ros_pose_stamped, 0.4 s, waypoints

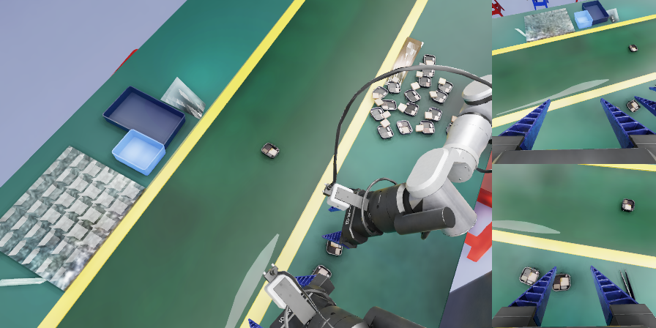R 351 -32 60, 60 13 -79, 20 -98 -1, 69. L 379 213 170, 68 -18 -71, -26 -97 0, 103. Camera 343 367 925, 25 -44 -86, -87 -50 0
right_pose: {position: {x: 0.3509, y: -0.0320, z: 0.0596}, orientation: {x: -0.942, y: -0.094, z: -0.320, w: 0.035}}
right_gripper: {position: 0.0693}
left_pose: {position: {x: 0.3794, y: 0.2126, z: 0.1703}, orientation: {x: 0.917, y: -0.120, z: 0.379, w: 0.047}}
left_gripper: {position: 0.1027}

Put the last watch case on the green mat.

right_pose: {position: {x: 0.3950, y: -0.0599, z: 0.0660}, orientation: {x: -0.944, y: -0.064, z: -0.322, w: 0.023}}
right_gripper: {position: 0.0704}
left_pose: {position: {x: 0.3794, y: 0.2125, z: 0.1702}, orientation: {x: 0.917, y: -0.119, z: 0.379, w: 0.047}}
left_gripper: {position: 0.1032}
